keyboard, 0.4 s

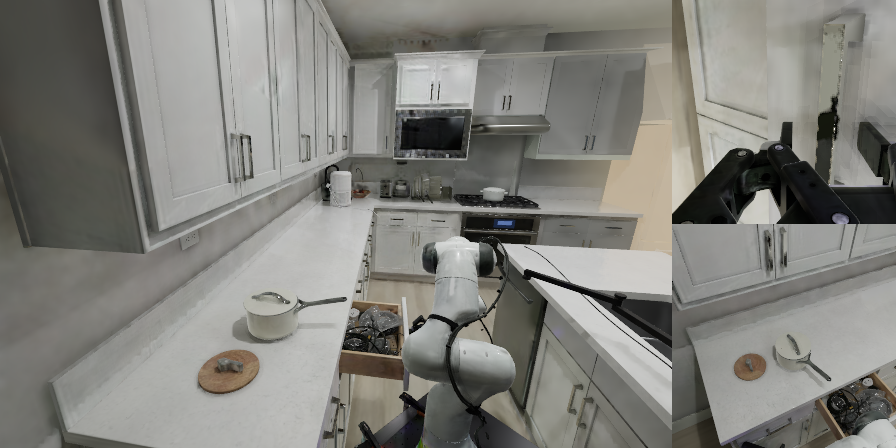R 349 878 1213, -79 60 13, -60 -80 10, 50. Camera 723, 0 27 96, 100 0 0

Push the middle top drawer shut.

> a111 w19 i1 j5
